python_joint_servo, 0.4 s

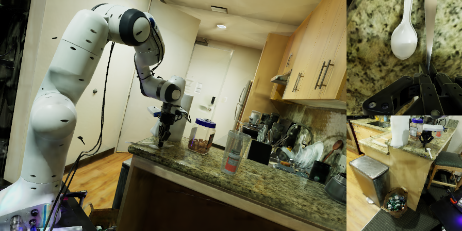R joints -14 12 27 -119 -6 129 40, 560 122 14, 1 1 -100, 42 91 1, 7. Camera -211 -669 341, 71 69 -15, 70 -66 26
arm.servo_j([-0.248, 0.202, 0.471, -2.076, -0.103, 2.258, 0.701])
arm.gripper.move(0.007)

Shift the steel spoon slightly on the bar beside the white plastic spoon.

arm.servo_j([-0.246, 0.214, 0.469, -2.061, -0.104, 2.251, 0.700])
arm.gripper.move(0.000)
